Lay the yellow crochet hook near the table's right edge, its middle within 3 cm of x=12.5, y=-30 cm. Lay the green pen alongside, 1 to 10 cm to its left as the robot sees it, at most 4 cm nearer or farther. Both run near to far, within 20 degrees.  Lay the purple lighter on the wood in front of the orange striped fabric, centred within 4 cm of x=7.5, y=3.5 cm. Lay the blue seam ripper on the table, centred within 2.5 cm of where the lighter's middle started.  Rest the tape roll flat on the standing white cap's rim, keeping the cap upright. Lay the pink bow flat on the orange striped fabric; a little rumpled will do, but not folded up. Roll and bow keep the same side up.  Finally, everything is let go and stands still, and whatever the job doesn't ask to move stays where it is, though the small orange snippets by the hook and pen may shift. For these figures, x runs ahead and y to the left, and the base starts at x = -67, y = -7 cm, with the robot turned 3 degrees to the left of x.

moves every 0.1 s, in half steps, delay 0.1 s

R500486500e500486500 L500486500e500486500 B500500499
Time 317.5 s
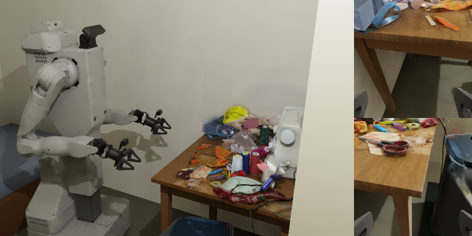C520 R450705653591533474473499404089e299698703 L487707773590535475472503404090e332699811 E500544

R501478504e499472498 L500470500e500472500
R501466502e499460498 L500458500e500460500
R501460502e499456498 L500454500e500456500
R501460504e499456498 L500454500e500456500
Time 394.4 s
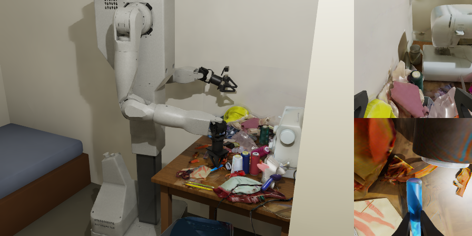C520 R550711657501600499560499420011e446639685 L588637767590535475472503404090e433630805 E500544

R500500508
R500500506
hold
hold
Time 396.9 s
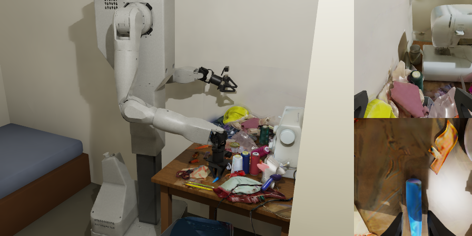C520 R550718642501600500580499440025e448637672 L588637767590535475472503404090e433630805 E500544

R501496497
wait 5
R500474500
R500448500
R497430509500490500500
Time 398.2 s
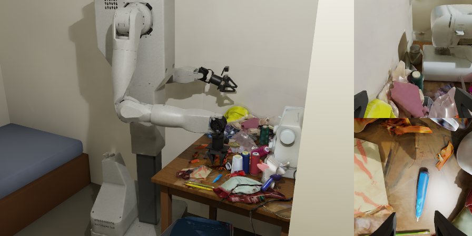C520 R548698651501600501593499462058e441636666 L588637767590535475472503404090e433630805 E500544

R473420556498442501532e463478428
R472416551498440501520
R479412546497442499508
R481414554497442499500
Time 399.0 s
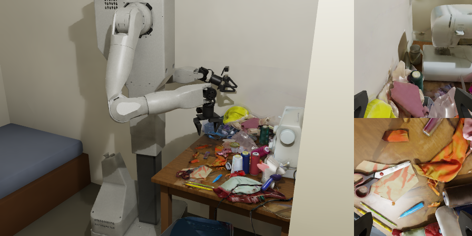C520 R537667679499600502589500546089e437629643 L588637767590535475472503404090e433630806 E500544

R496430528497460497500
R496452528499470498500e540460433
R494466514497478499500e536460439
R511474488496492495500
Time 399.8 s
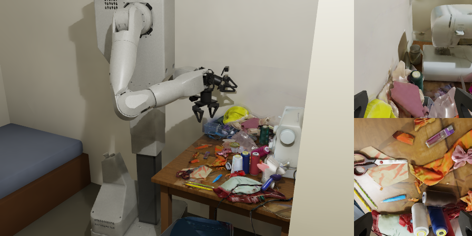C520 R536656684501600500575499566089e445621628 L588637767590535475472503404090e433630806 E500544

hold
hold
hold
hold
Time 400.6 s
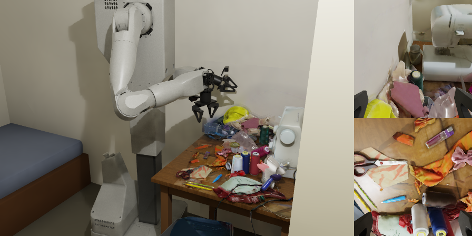C520 R536656684501600501575499566089e444621628 L588637767590535475472503404090e433630806 E500544

hold
hold
hold
hold
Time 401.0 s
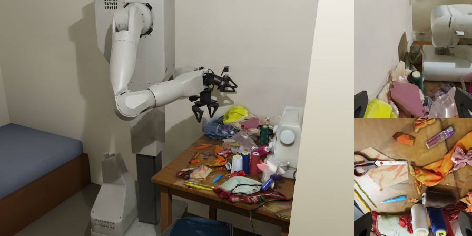C520 R536656684501600501575499566089e444621628 L588637767590535475472503404090e433630806 E500544

hold
hold
hold
hold
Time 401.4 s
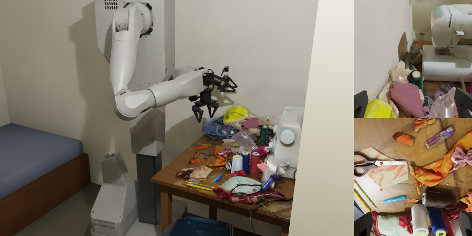C520 R536656684501600501575499566089e444621628 L588637767590535475472503404090e433630806 E500544

done
